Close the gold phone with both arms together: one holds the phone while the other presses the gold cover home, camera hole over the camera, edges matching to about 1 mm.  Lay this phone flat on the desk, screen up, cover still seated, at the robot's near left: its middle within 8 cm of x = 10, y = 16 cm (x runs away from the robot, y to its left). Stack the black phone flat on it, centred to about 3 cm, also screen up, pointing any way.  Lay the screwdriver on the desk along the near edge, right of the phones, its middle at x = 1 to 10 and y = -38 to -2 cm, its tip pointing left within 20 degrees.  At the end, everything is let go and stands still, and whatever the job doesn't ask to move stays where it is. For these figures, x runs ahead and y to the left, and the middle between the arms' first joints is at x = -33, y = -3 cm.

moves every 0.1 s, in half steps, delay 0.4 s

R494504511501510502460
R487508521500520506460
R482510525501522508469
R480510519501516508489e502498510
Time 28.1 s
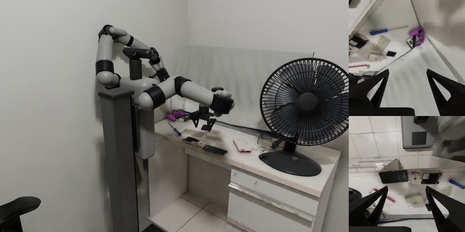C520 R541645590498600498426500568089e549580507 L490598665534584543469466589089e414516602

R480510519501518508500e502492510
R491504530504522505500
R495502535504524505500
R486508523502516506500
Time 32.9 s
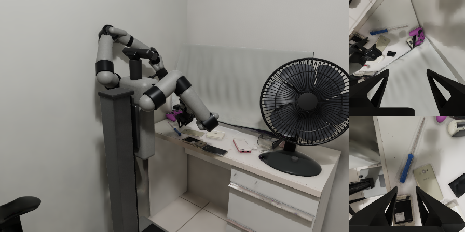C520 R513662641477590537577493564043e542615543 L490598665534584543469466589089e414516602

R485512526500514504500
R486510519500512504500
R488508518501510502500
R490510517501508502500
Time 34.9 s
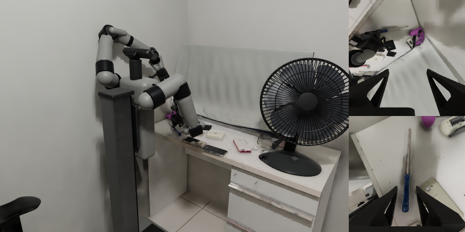C520 R504670655480588544591501540043e526629557 L490598665534584543469466589089e414516602

R497504508
R500502504
R503504503
R504504500
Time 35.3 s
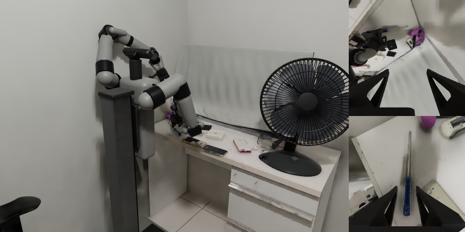C520 R503670657480587544592501539043e525629558 L490598665534584543469466589089e414516602

R503502501
hold
R503502503
hold
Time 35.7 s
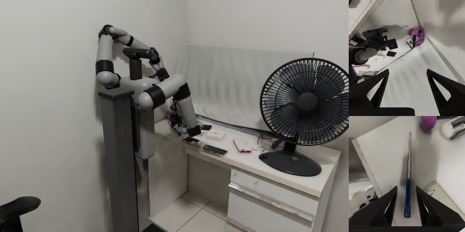C520 R502670658479587544592502539043e524630559 L490598665534584543469466589089e414516602

hold
hold
hold
R499504503500502500500
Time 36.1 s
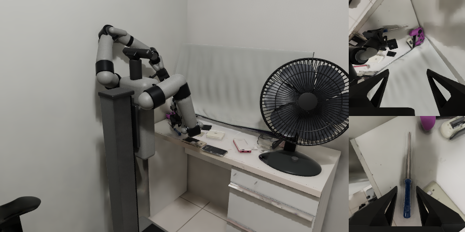C520 R502670658480587545592501539043e524630559 L490598665534584543469466589089e414516602

R500510504
R500512504500504500500
R500510506
R499506507503504501500
R500504506
R500506506
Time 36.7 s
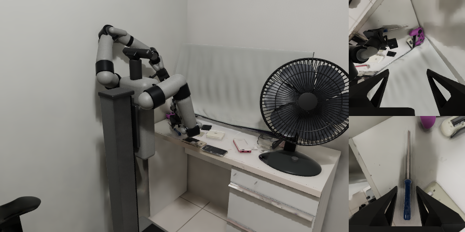C520 R502671658481588545593501537043e523630559 L490598665534584543469466589089e414516602

R499506507
R500506504
R500508504e507494501
R500508504e507494501
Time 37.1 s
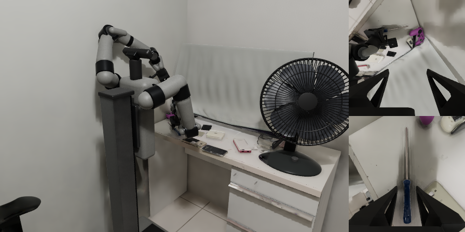C520 R503673659482588545594501535043e521632559 L490598665534584543469466589089e414516602

R496508502
R503508501
R502510499
R501506497
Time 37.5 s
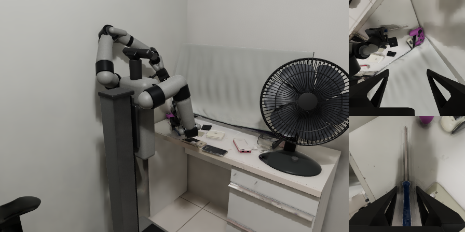C520 R502675659483587546594501534043e521632559 L490598665534584543469466589089e414516602

hold
hold
hold
R500502500500498500494
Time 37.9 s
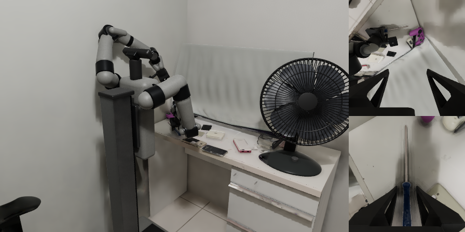C520 R502676660482587546594501534043e521632559 L490598665534584543469466589089e414516602

R500500500500498500494
R498500501500498500488
R498500501500500500488
R498500501500500500488
R498500501500500500488
R498500501500500500488
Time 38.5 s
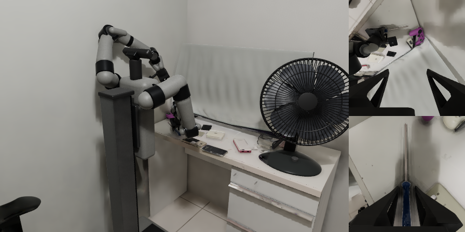C520 R503677659483587546594501535036e521632559 L490598665534584543469466589089e414516602

R498500501498500501489
R499500498498500501490
R499502498500500500494
R497500499500500500494
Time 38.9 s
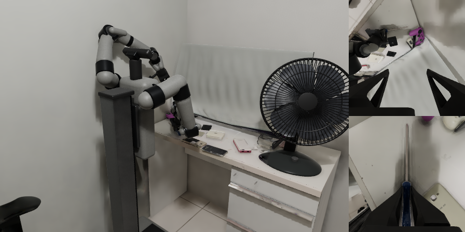C520 R503677659483587546594500535018e521632559 L490598665534584543469466589089e414516602

R497500499500500500494
R500500500500500500504
hold
hold
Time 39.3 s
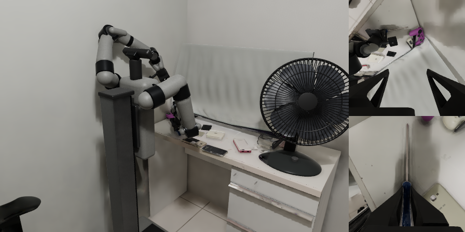C520 R503677660483587546594500535017e522631559 L490598665534584543469466589089e414516602

R501474497
R505450496
R525438481500494500500
R548440470502492499500
R574444448499492498500
R581442439497490499500
R580438437497488499500
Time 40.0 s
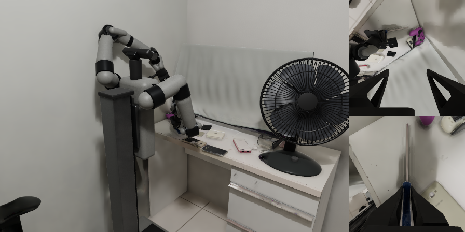C520 R502671659482587545593501536017e524630558 L490598665534584543469466589089e414516602

R584436440498488496500
R559454459501490497500e553432450
R539474473501494497500e534450467
R527484482
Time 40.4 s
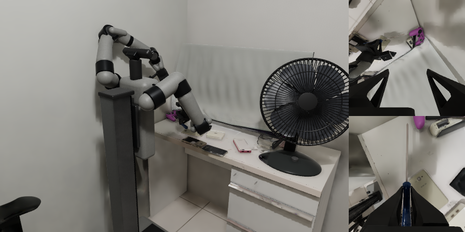C520 R514659649478587544590502543017e536621550 L490598665534584543469466589089e414516602

R528484484501496497500
R526480485
R524478486500496500500
R524480484500494500500
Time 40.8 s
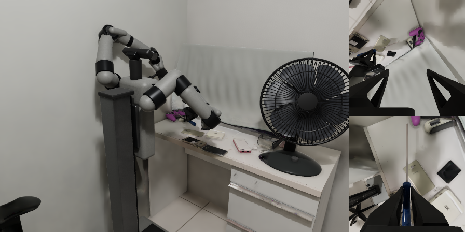C520 R523652641476588542588501548017e545610541 L490598665534584543469466589089e414516602

R520484490e514466481
R521492487502496499500
R525496488
R530504479499496498500
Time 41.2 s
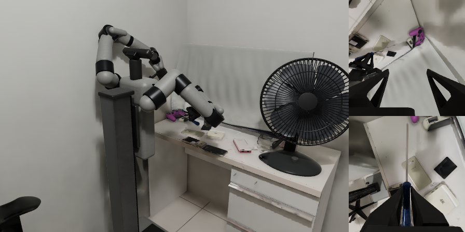C520 R528650638475588541587501550017e548606537 L490598665534584543469466589089e414516602

R528504480500494500500
R527504481
R529504482500496500500
R527506481500494500500e507468475
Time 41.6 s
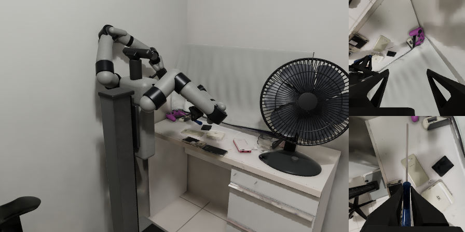C520 R531649635475588541585500553017e550601533 L490598665534584543469466589089e414516602

R522504485e506470483
R526506483499498498500
R525504488502496499500
R527510482500494500500
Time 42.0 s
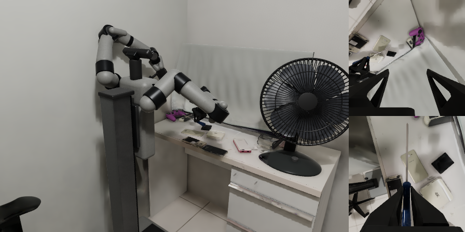C520 R536650631472587540582501557017e551597528 L490598665534584543469466589089e414516602

R529512482
R529512482499496498500
R529512482501496497500
R531512481501494497500
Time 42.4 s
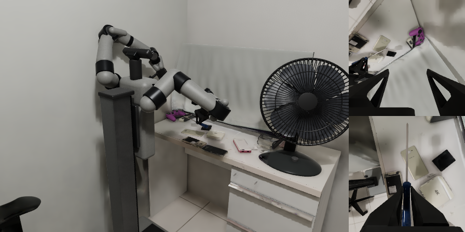C520 R539651628471587539581501559017e551594525 L490598665534584543469466589089e414516602

R526510483
R526510483499496498500
R526508485
R531512481499496498500
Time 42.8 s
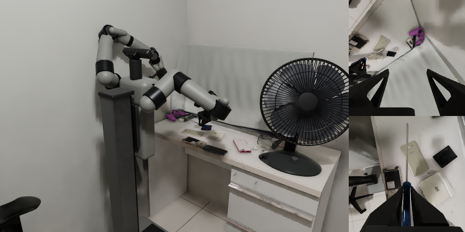C520 R543654625469587539579501561017e551592522 L490598665534584543469466589089e414516602

R528514480499494498500
R529512482499494498500
R528512480499496498500
R530512479500496496500
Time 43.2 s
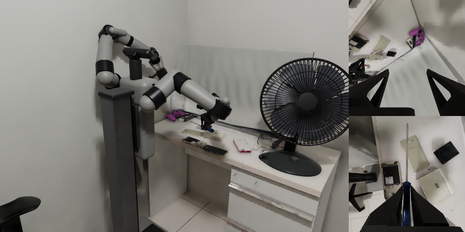C520 R546656622468587538577501563017e551591519 L490598665534584543469466589089e414516602

R524510484
R524510484499496498500
R526508483499494498500
R530512479499494498500
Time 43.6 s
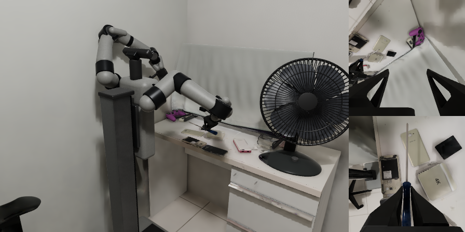C520 R550659619467587537575501566017e551590517 L490598665534584543469466589089e414516602

R528514480499494498500
R528514480499494498500
R528512480499494498500
R528512480499494498500
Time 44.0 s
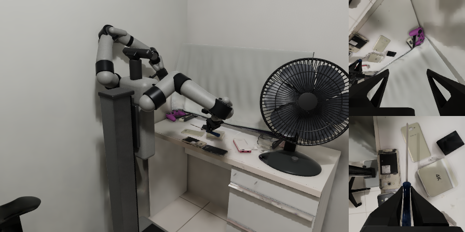C520 R554661616466587536573500568017e550589516 L490598665534584543469466589089e414516602

R523508482
R521510483499496498500
R525510481499494498500
R530512477498494496500
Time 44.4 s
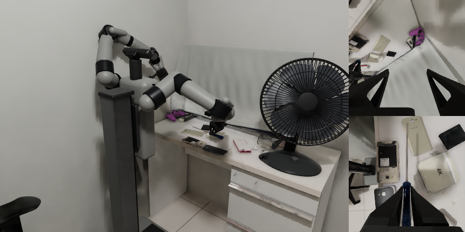C520 R559664612465587535571500571017e550589514 L490598665534584543469466589089e414516602

R530512477498494496500
R526512479499494498500
R526512479
R522512480497494499500
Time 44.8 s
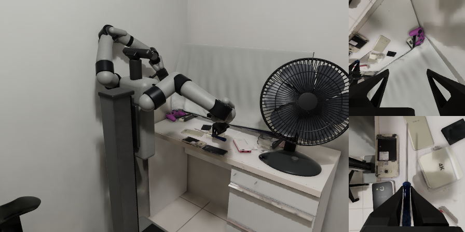C520 R562666610464587534569500573017e550589514 L490598665534584543469466589089e414516602

R521510483497494499500
R516504491
R510504494
R512506493501494497500
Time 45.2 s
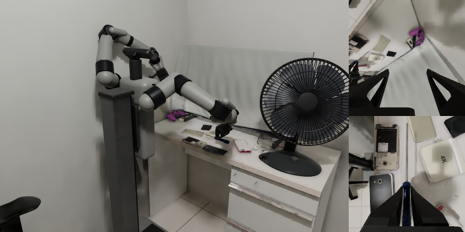C520 R566668606463587533567500575017e550590513 L490598665534584543469466589089e414516602

R516508491
R512506493
R509504494500496500500
R509504494
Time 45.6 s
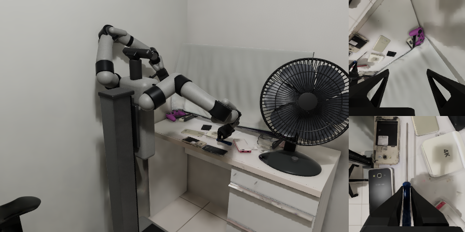C520 R569670603463587532565500576017e550590513 L490598665534584543469466589089e414516602

R509504496
R504504498
R503506501
R504508500
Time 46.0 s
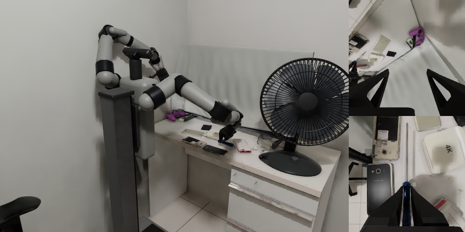C520 R571671602462587531564500577017e550591513 L490598665534584543469466589089e414516602

R504510500
R504508500
R504508500
R504508500
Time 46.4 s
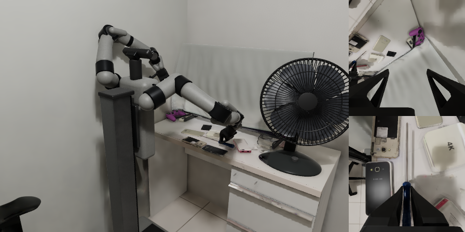C520 R571673602462587531564501577017e549592513 L490598665534584543469466589089e414516602

R503508501
R503508501
R504508500
R504504500
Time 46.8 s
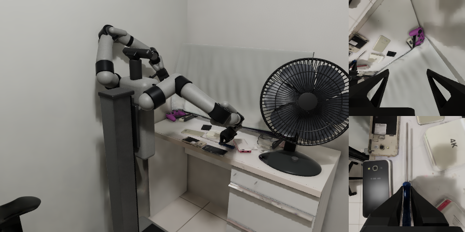C520 R572675601462587531564501577017e549593514 L490598665534584543469466589089e414516602

hold
hold
hold
R503500501499496498538 L507508497496492500500
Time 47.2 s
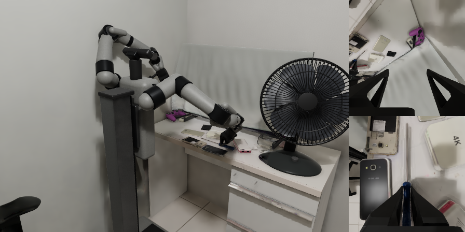C520 R572676601462587531564501577017e549594514 L490598665534584543469466589089e414516602

R502500499499498498538 L515518494491482499500
R500500500500498500528 L519524492488478503500
R500500500500500500507 L514518497493486503500e501512539
L514516497494486502500e497516545
L510522498489478500500
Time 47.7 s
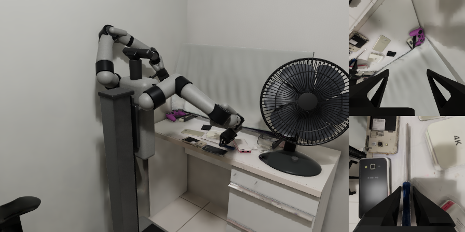C520 R572677601462587530563500577037e549595514 L490599665532584543466468588089e414516603

L507532495486476502500
L511518500492484501500
R500488500 L514514497494488500500e510510524
R502476499 L514514497492484501500e509512527
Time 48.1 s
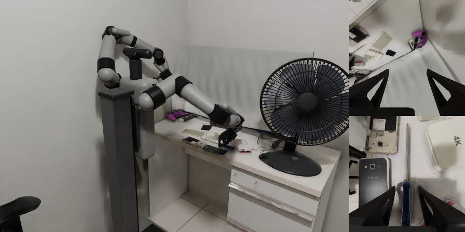C520 R572677602462587530563500578054e549595514 L495601663528587542456473585089e417518609

R501468497 L513520495490482502500
R504464498 L508520499492482501500
R504474498 L507514497494488502500
R497486499501500502536 L511516495494486500500
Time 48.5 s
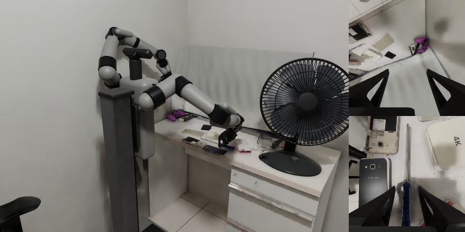C520 R572676602462587530563500578054e549594514 L497605662522589539446478581089e420519612

R490492497502502504536 L517518500492480501500
R487492499502502506523 L519524494490478502500
R491496499502502504505 L517516495492486501500e515512520
R493498499503502503500 L517514495493486499500e513512521
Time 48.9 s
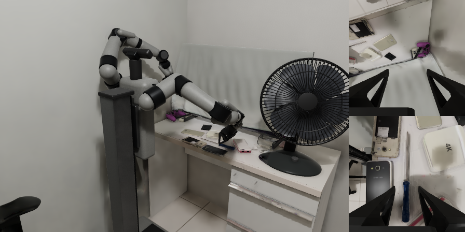C520 R572671602462587531563500578066e550591513 L499609661517592535437483575089e424521616

R489496500504502505500 L517520495489480500500
R487496501504502505500 L517522500489476500500
R490496502 L514518498494484500500
R490496502503500503500 L515518494494486500500
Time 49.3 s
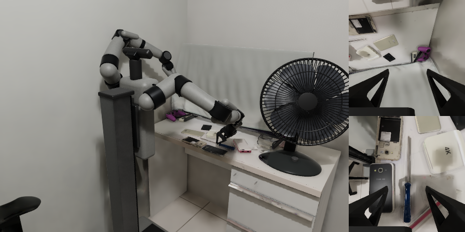C520 R570670602461586532563500578088e550590512 L502612659513594531429487570089e427522618

R487496501504502505500 L519518494492480501500
R486496502505502507500 L522522495489478500500
R489498500 L516516496492486501500
R489498500 L514516497492484501500
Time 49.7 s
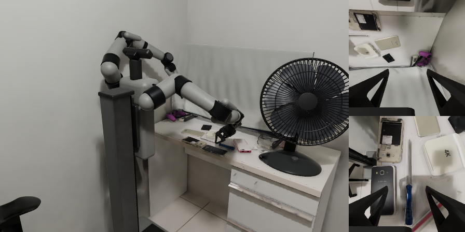C520 R569669602459585533563500577088e549590512 L505616659509596527421491560089e431524621

R487496501504500505500 L517518495490480502500
R486494502505502507500 L523524493489478500500
R491498499 L515518494494484500500
R491498499503502503500 L513518495492484501500
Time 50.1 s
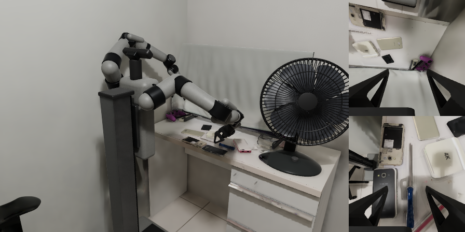C520 R567668602457583535564500577088e549589511 L508619657506597521414494551089e434527623

R487496501 L517518495489480500500
R485496500504500505500 L520524496489478500500
R489498500 L511520495493486503500
R489498500504502505500 L513518495492484501500
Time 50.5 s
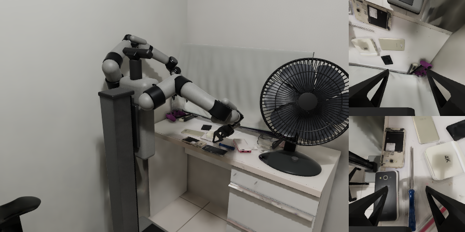C520 R565668602455582537564500577088e549589511 L511623656503599516408497540089e437529625

R487496501504502505500 L516520496489480500500
R486496502504502505500 L517526495489476500500
R489498500 L511520495492484501500
R487498501503502503500 L511518495494484500500
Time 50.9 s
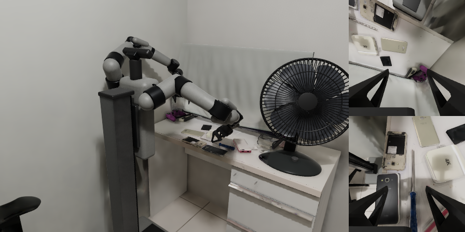C520 R563667603454580538564500577088e549589510 L514626655502600510404499528089e440532628

R487498501504502505500 L514520498494480500500
R486498502505500507500 L516528498492476501500
R489500500 L511520495494486502500
R489500500503502503500 L509518496496484502500
